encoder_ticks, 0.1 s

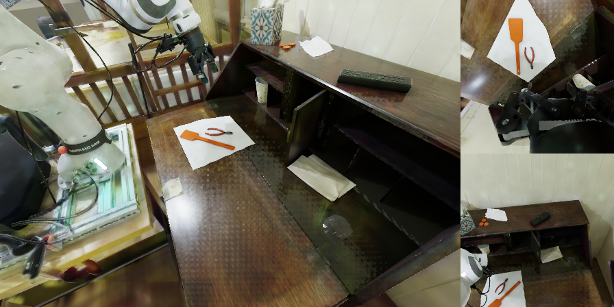R joints -10 -14 19 -150 -21 149 73, 471 35 224, 24 -22 -95, 72 69 2, 88. Camera 241 -650 523, 26 66 -71, 89 -44 -8
1929,1886,2267,338,1810,3741,2880,88

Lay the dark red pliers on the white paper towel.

1936,1893,2267,348,1823,3716,2865,88
